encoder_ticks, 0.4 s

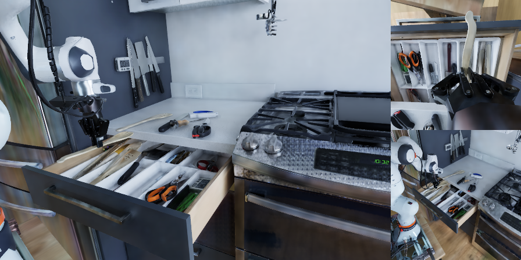R joints 36 2 3 -140 -3 138 26, 361 286 18, -6 -8 -100, -23 97 -6, 19. Camera 39 -502 318, 68 65 -33, 68 -73 -6
2455,2070,2082,459,2018,3615,2349,19

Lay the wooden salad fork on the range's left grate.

2444,1941,2056,480,2035,3524,2299,0
